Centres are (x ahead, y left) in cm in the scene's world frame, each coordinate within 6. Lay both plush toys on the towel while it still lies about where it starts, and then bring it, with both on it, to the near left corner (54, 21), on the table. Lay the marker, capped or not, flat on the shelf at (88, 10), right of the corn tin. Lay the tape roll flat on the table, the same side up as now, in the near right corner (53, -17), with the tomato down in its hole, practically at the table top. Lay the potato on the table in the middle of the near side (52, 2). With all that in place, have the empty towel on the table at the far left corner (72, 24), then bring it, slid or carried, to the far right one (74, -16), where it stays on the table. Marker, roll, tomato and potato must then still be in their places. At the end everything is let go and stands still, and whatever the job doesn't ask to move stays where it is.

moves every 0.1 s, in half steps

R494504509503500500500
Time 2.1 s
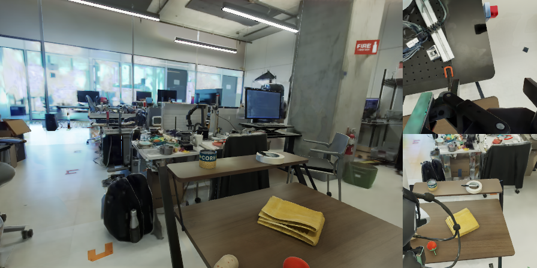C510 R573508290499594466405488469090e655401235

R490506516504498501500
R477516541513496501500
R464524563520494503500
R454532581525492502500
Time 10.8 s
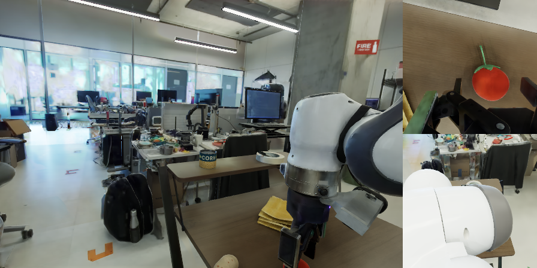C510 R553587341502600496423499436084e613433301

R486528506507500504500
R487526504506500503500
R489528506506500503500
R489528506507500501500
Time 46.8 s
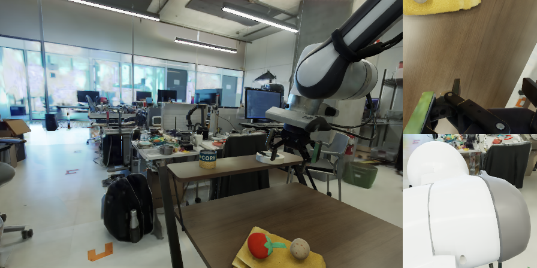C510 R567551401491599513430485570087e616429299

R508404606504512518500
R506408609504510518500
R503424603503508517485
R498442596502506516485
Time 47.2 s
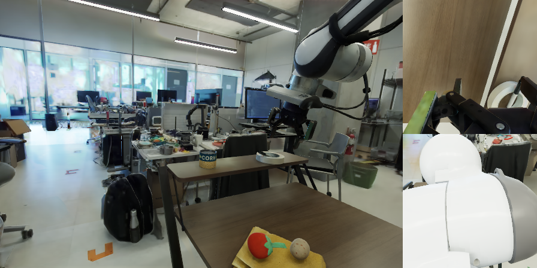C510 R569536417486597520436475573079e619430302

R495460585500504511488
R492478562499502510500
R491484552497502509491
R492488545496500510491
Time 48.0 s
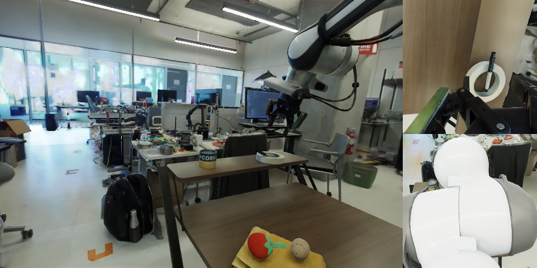C510 R569529433483595525441469575063e620437308

R493494513494498509500
R493496510493500507500
R494494511494500509500
R495492514494500509500
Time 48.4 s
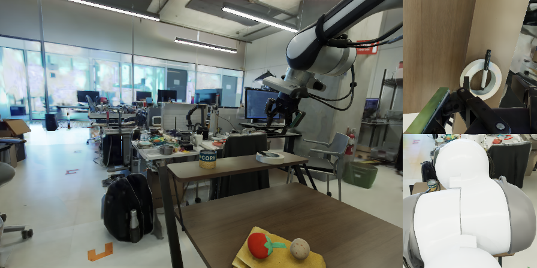C510 R569529436482595526441468575063e620439310

R496494513494500509500
R496496507493500507500
R496498501493498507500
R494500497493498507500
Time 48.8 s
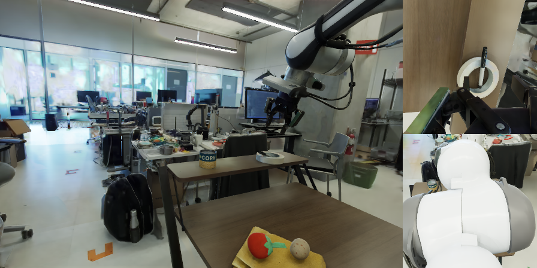C510 R569528438482595527442468575063e620440310

R494500497493498507500
R494500494493498507500
R496498496494498506500
hold
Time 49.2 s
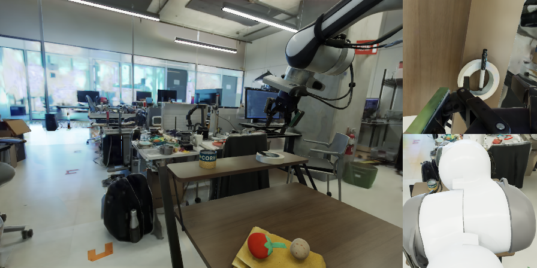C510 R568528437480595524443468576063e620440311

hold
hold
hold
hold
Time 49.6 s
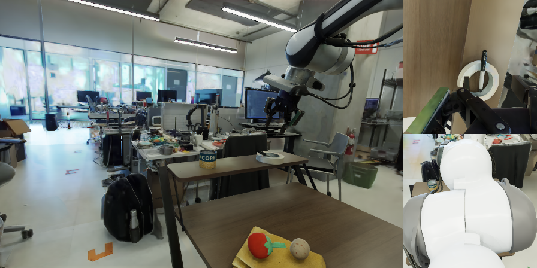C510 R568528437479595523442468575063e620441311

hold
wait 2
R499510504501500499492
R494520506501502499492
R485548516501502499482
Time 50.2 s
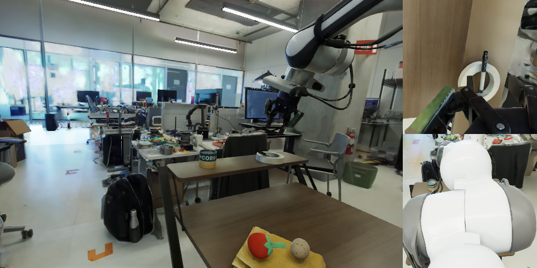C510 R568529437479595523442469575054e620442312

R476570524501504499488
R475566526503506500491
R472572531503508500491
R471568533504508501491
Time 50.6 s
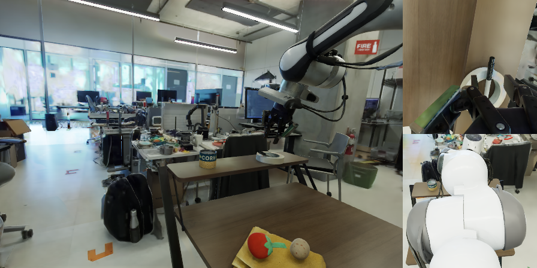C510 R566540438480596521442471576040e618449315

R472558534504510501491
R474552533506508503500
R478544531506508503500
R481536529506508503500
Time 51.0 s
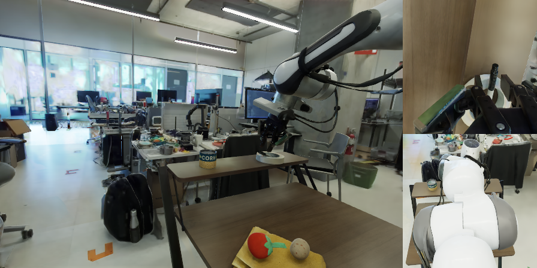C510 R563548441480596521442471576034e617457318

R483528526506508503500
R488522524506508503500
R489514520506508503500
R490512519504508501500
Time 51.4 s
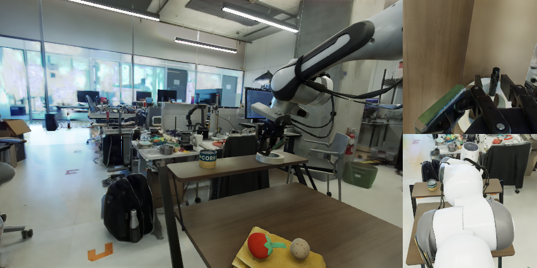C510 R562552442480595522442470576034e616462319

R490514519504506501500
R490516519504506501500
R492516514504506501500
R493512513503506503500
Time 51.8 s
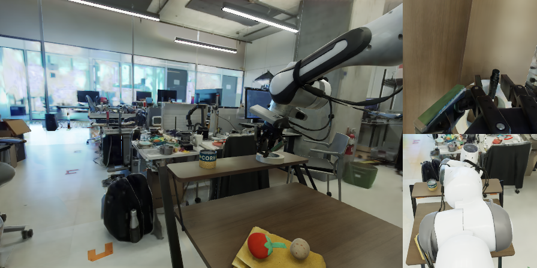C510 R561554443480595522442470576034e616465319

R493506510501506501500
R494500509503508503500
R496498507501508501500
R494498506501506501466
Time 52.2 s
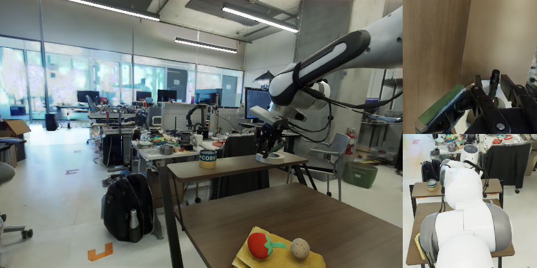C510 R561555444479595523443469576032e616466320

R494498506501506501466
R496500504501506501469
R497500503503504500479
R500502503501502499488
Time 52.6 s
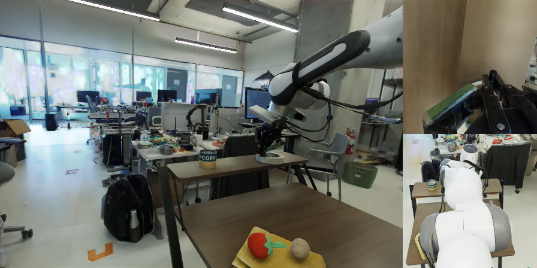C510 R561554444479595523445469577012e616467320

R500502503501500499488
R499490499501500499488
R499478496
R488448486
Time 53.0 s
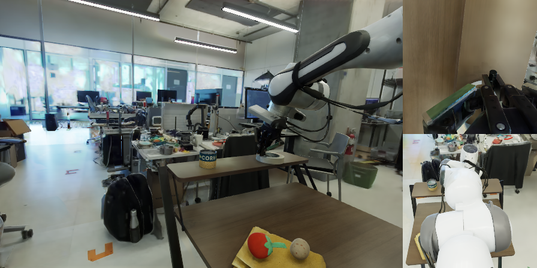C510 R560554445479595524445468578012e616466320

R481418476
R457422464508494491490
R440440450513488484490
R437466444515486479490
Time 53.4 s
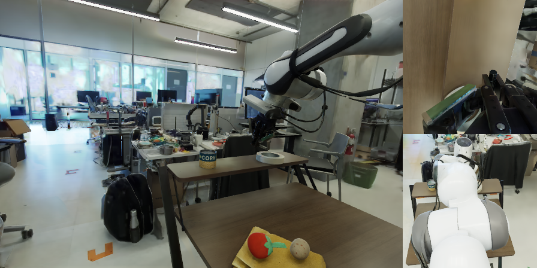C510 R551544442478594528442465574012e613462317

R433488443517486474490
R437498447517486474490
R440498453519486474490
R464494468517490480490
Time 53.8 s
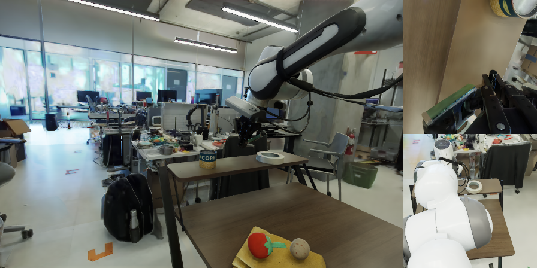C510 R537544435485593534434465566012e605460311

R467498474517490480490
R469504478518488479490
R474518483515492481490
R477530486514494486490
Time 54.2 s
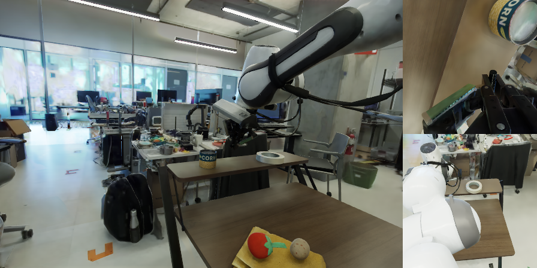C510 R530546430489592539428466561012e600461308

R490544493510498490490
R503548503507498493490
R511534508507500493490
R514526514506500494490
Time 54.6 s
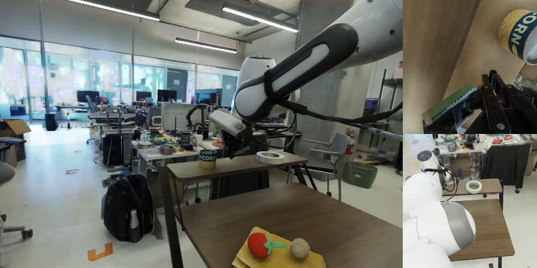C510 R528554429490591540427466560012e598465307

R512520514506500494490
R509516511506498494490
R507514513506498494490
R507510513504498496490
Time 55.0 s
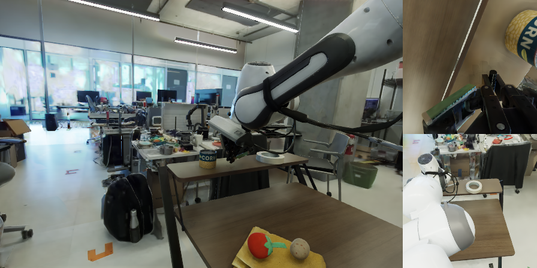C510 R528557428491591540427467560012e598467308

R509508514506500497490
R510508513506500497490
R512510514506500497490
R510510513504500496490
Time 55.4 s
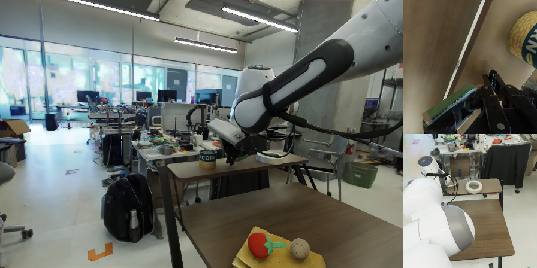C510 R528560429491591540427466560012e597469308

R510506513504498496490
R510500513504498496490
R510494513504498496515
R510494513504498496515
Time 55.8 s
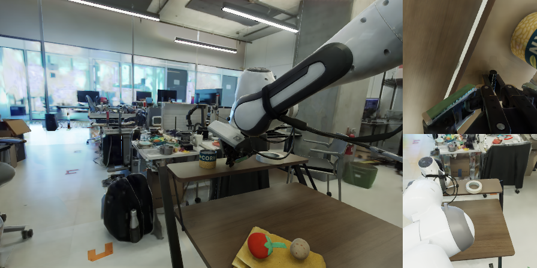C510 R528561429491591540427466560017e597470308

R511494511504498496515
R513496510504500496506
R513498510
R509498506
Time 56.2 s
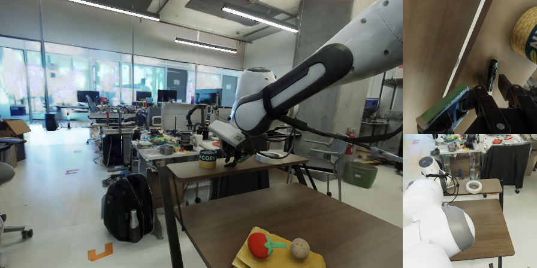C510 R529560430492591541427466559027e597470308

R503498503
hold
hold
hold
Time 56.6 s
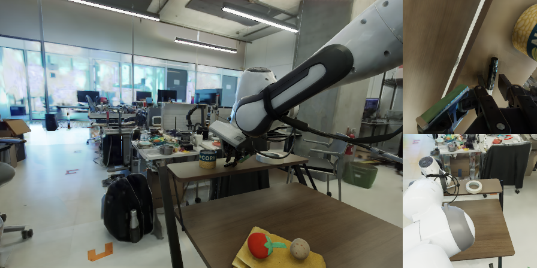C510 R529560430492590542426467559027e597470308

R499486496
R500476494
R504442490
R511410486
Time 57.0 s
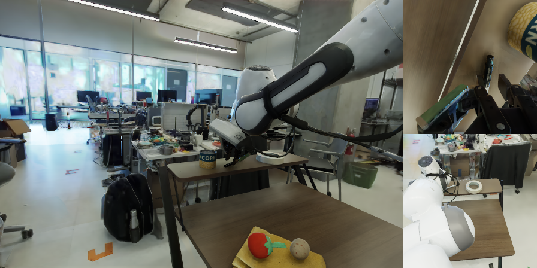C510 R529559431492590543427465558027e597470308

R525408486499488496500
R542420482497478492500
R552448481494462486505
R556472482496452485505
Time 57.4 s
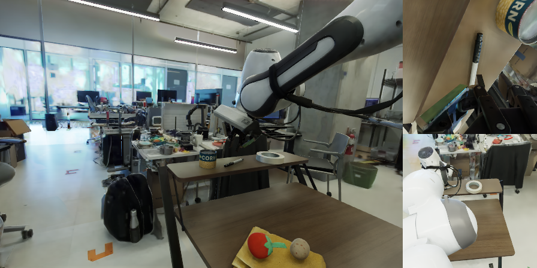C510 R532546433491589545420467551030e599460307

R558488486496444485506
R558494489497442483500
R556494491497440483500
R555488492498438484500
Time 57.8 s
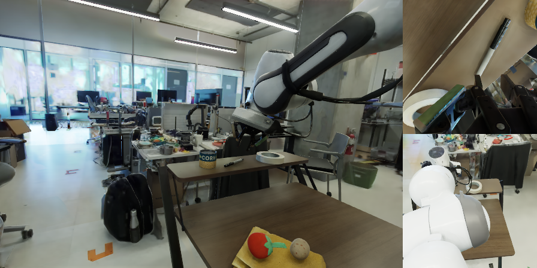C510 R541546436488590543408474529034e605455310

R552486492497438486505
R552484492497438486505
R552482492500438486506
R552482492500438486500
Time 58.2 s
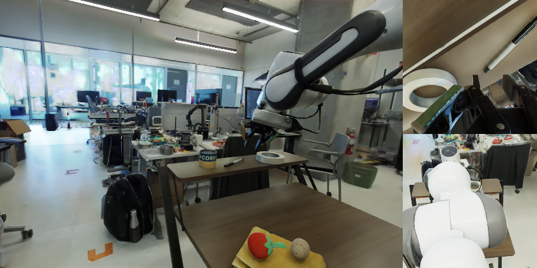C510 R549546439484590540402482502041e613453314

R552484492501438484505
R551484494501438484500
R551484494501438484505
R549484492500438486500
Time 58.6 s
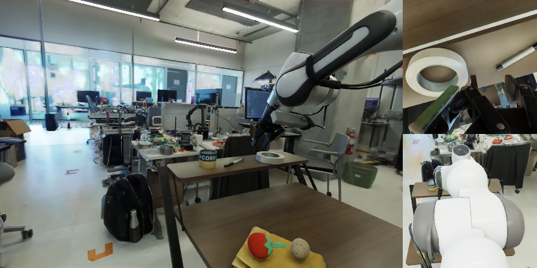C510 R557545442481591537404489475046e620451317

R537484485497454489500
R534484483497456489500
R529484481496458487500
R527486481496458487500
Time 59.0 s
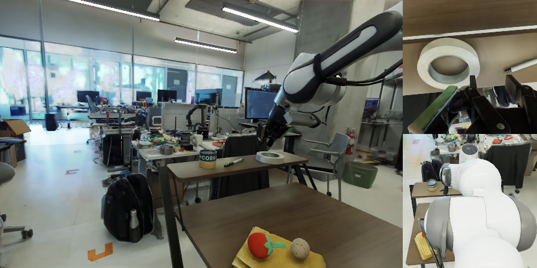C510 R563545443479591535409495458047e625451319

R521486481494468492500
R518484484496472493500
R517484486497474494500
R515482487496472493500
